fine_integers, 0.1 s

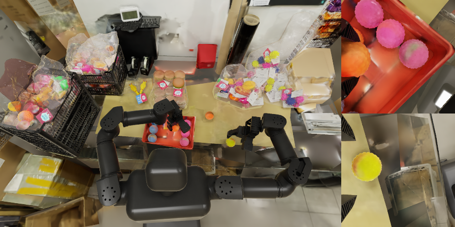R 310 -434 90, 7 16 -98, 33 93 18, 82. L 413 -58 104, 0 0 -100, -50 87 0, 47. Camera -96 -15 1198, 49 -2 -87, -6 -100 -1
31046,-43438,9000,5250,30445,2688,8174,41320,-5841,10399,-8118,30306,-51,4719

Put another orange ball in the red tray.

30926,-43241,6213,5284,30499,2665,8166,41226,-5713,7192,-8113,30338,26,384
